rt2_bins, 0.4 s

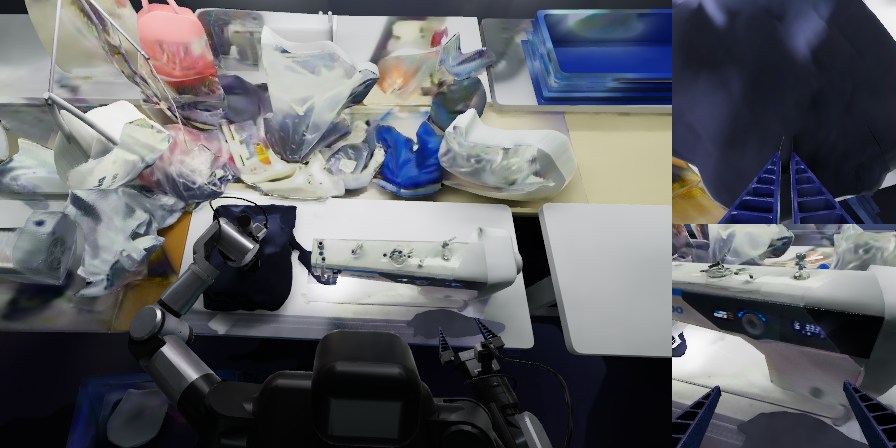R 240 -311 221, 92 27 -29, 28 -96 0, 103. L 427 330 139, 13 10 -99, -53 -83 -16, 11. Camera 61 6 1283, 41 3 -91, 3 -100 -2

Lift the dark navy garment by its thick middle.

0 128 128 128 128 128 128 0 135 128 128 127 127 119 255
